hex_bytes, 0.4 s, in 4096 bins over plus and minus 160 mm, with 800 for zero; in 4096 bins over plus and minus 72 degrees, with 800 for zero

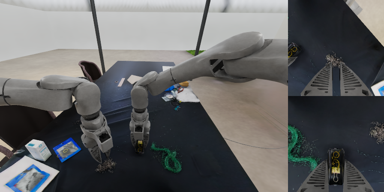R -18 557 426, -1 100 -1, -100 -1 3, 49. L -176 496 313, 0 100 0, -73 0 -68, 22. Base. Camera 589, 0 50 87, 100 -1 0

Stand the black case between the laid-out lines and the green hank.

7E57FF81E802801807762800800800800800800D23800800800
